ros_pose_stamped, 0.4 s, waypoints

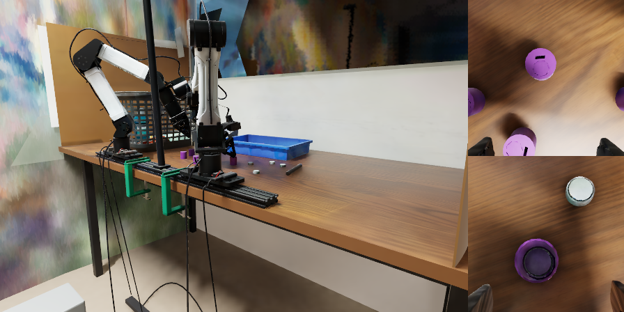R 230 -110 50, 61 -20 -77, -34 -94 -3, 62. L 205 96 108, 37 -27 -89, -59 -81 0, 52. Camera -519 -792 242, 74 64 -20, 66 -75 0
right_pose: {position: {x: 0.2300, y: -0.1099, z: 0.0503}, orientation: {x: 0.926, y: -0.166, z: 0.336, w: 0.046}}
right_gripper: {position: 0.0616}
left_pose: {position: {x: 0.2046, y: 0.0957, z: 0.1081}, orientation: {x: 0.925, y: -0.299, z: 0.224, w: 0.073}}
left_gripper: {position: 0.0522}

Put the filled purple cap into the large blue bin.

right_pose: {position: {x: 0.2357, y: -0.1026, z: 0.0571}, orientation: {x: 0.922, y: -0.164, z: 0.348, w: 0.038}}
right_gripper: {position: 0.0622}
left_pose: {position: {x: 0.2044, y: 0.0958, z: 0.1081}, orientation: {x: 0.925, y: -0.299, z: 0.223, w: 0.073}}
left_gripper: {position: 0.0525}
